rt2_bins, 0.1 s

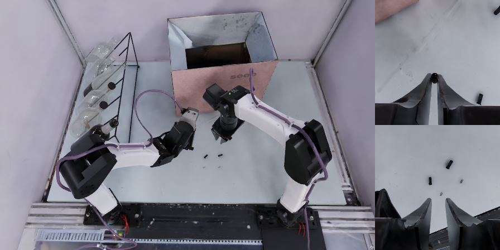R 257 -82 113, 15 -6 -99, -66 -75 -5, 19. L 296 31 65, 76 -34 -55, -38 -92 4, 7. Camera -183 9 954, 51 3 -86, 2 -100 -3

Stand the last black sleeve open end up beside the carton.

0 122 127 121 131 133 122 197 131 129 128 125 121 123 255
